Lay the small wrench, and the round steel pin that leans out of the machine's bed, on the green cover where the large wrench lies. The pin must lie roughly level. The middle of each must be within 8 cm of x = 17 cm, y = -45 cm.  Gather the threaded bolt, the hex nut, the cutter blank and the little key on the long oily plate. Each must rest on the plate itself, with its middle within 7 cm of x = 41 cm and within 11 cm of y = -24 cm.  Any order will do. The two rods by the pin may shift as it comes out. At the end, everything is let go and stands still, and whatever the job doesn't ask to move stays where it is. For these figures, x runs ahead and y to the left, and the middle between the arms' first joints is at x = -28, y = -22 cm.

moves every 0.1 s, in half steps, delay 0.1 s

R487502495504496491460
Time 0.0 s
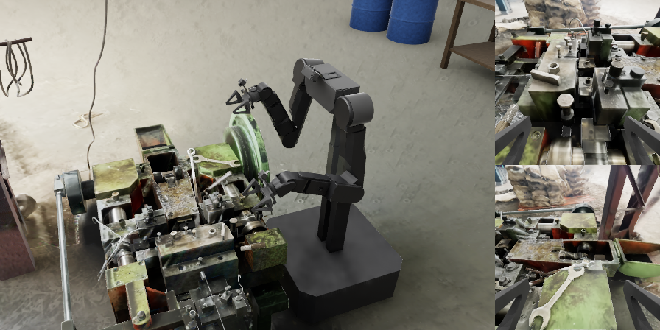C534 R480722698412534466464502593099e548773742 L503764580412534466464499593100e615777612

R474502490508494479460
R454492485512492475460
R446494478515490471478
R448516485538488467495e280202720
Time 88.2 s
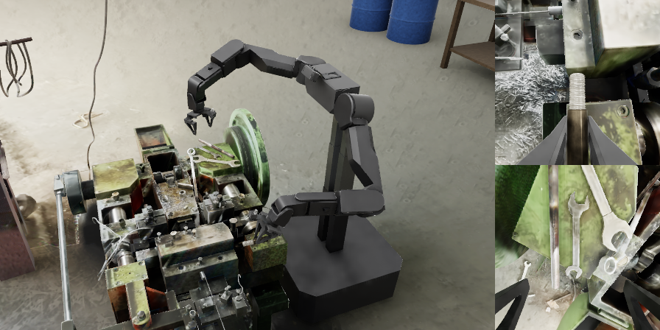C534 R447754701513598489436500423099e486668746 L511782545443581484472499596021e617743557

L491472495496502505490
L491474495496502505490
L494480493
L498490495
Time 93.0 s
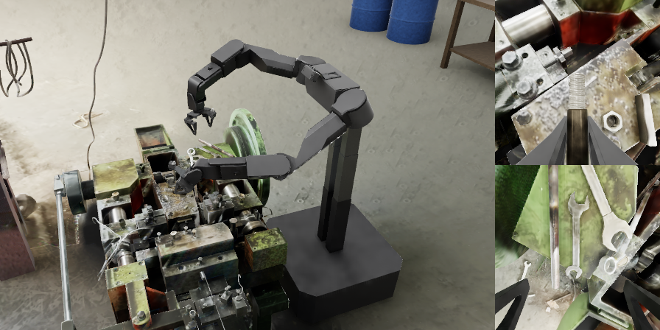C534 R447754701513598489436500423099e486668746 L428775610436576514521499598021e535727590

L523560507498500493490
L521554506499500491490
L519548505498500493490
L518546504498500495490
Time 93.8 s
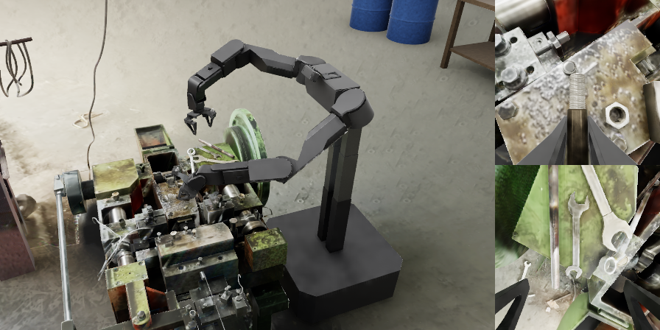C534 R447754701513598489436500423099e486668746 L431783611438577514521499598021e536731591

L512528502
L512526502
L511526500498500495490
L511526500
L510524502
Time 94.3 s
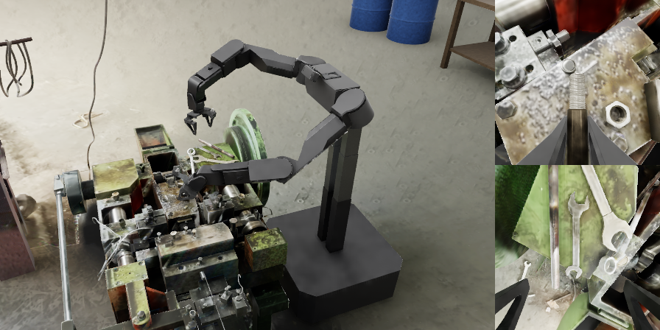C534 R447754701513598489436500423099e486668746 L431784611438577514521500598021e537731591

L507516505
L505510504
hold
hold
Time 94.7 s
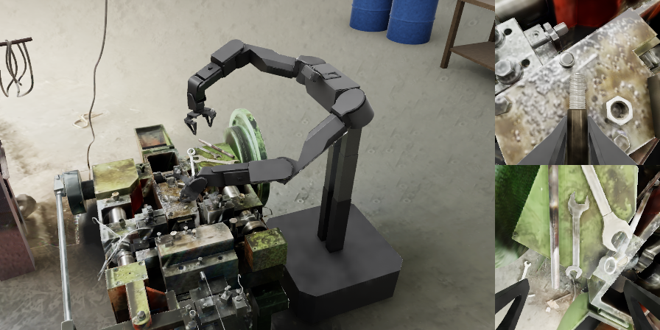C534 R447754701513598489436500423099e486668746 L432786611439578514521500598021e537732591

hold
L499500502500500500521
L499500502500500500521
L499500502500500500519
hold
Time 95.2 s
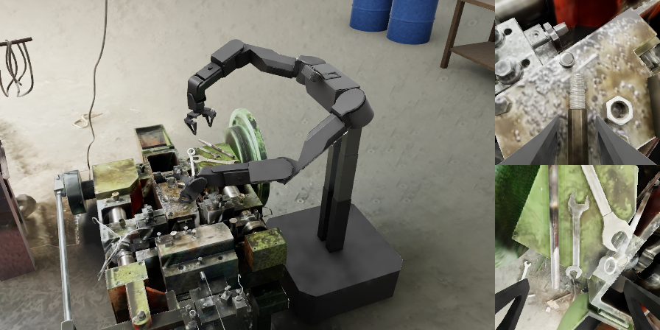C534 R447754701513598489436500423099e486668746 L432786611439578514521500598041e537732591

hold
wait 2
L499480502
L500460500
L500440500
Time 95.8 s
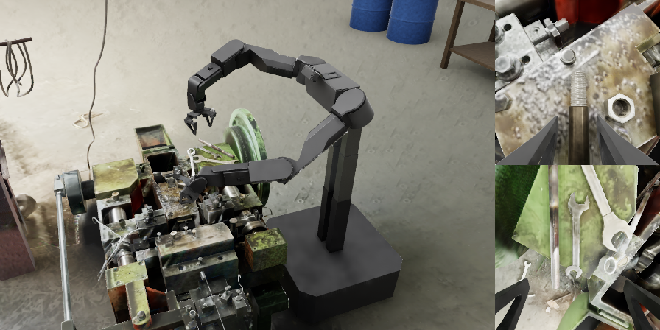C534 R447754701513598489436500423099e486668746 L433785611441580512521500598041e537732590

L500426500502502507500
L510416491503502508500
L519408490503500510500
L531408492504500512540
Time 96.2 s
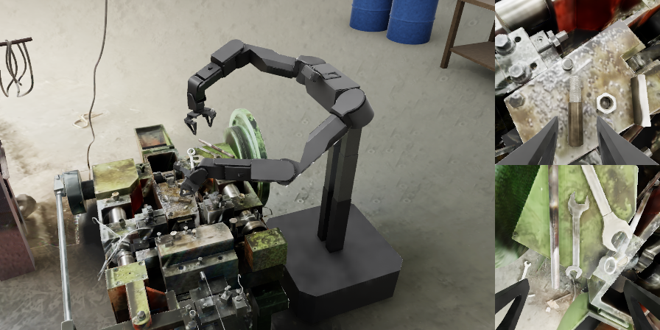C534 R447754701513598489436500423099e486668746 L435772610440579511520501598041e540732586

L542420501506504513540
L544440504505504510540
L539450498505502510527
L523466500503502508515
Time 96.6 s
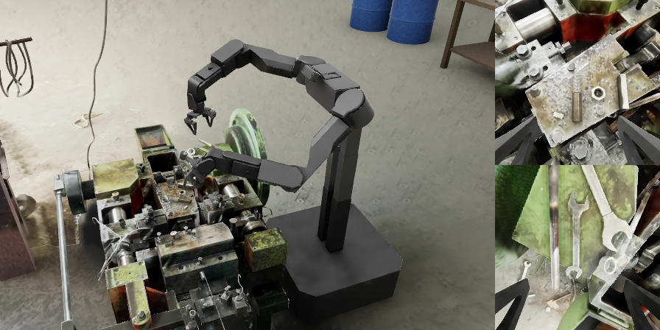C534 R447754701513598489436500423099e486668746 L442760610436575513521501598095e546734580

L513484499502502505505
L507496498
L508498497
L506498496
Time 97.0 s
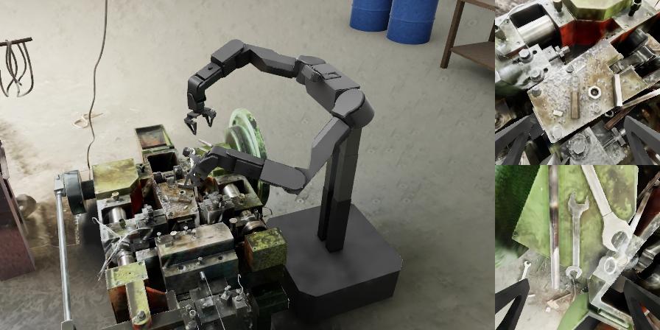C534 R447754701513598489436500423099e486668746 L443759611435574514522501598100e548735579

L507498494
L505498493
L503500497
hold
